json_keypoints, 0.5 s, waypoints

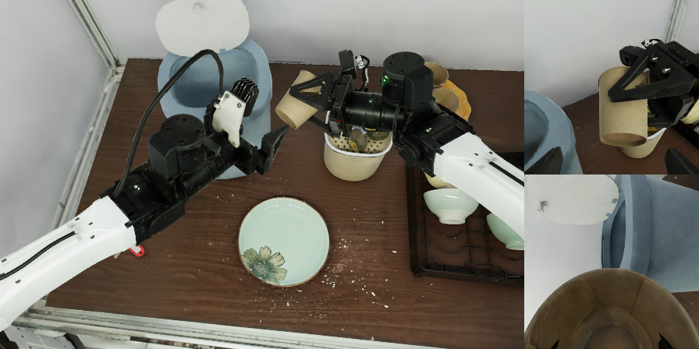R 443 -5 284, 33 92 -21, 8 -25 -97, 65. L 387 57 313, 75 -62 -22, -64 -77 -1, 80. Camera -2 7 862, 46 8 -89, 4 -100 -7
{"right": {"points": [403.3, -115.0, 309.7, 439.3, 6.1, 324.8, 445.7, -15.2, 243.2]}, "left": {"points": [296.0, 130.7, 339.4, 354.9, 18.1, 312.2, 418.4, 95.3, 313.5]}}

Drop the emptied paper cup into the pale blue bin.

{"right": {"points": [394.1, -116.7, 338.3, 422.8, 4.9, 359.6, 440.1, -13.0, 281.7]}, "left": {"points": [315.8, 88.5, 340.6, 378.1, -24.1, 320.6, 440.1, 55.6, 320.6]}}
